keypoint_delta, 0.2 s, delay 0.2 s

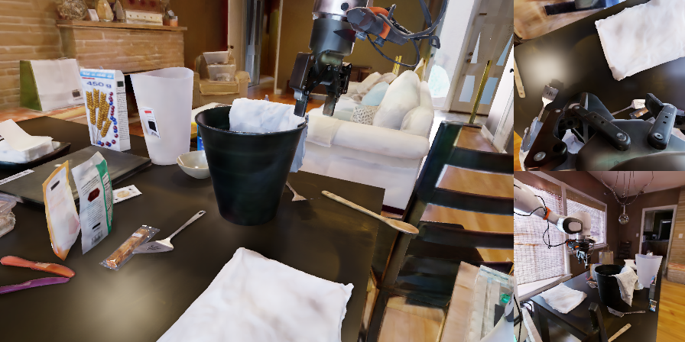R 115 142 587, -12 99 -8, -72 -14 -68, 88. Camera 471, 2 41 91, 100 -4 0

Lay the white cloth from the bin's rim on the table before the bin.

R479485599541493415482509587
